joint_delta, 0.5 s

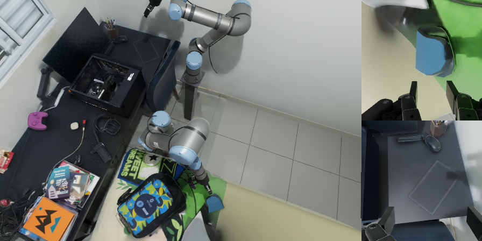R joints -72 -54 -112 -76 81 15, 377 -318 627, 50 -1 -87, 0 -100 1, 87. L joints 84 -129 -142 38 76 118, -474 502 160, -55 30 -78, 58 -53 -62, 38. Camera -317 621 1548, 16 -33 -93, -90 -44 0

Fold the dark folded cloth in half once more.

L499509499493500500499
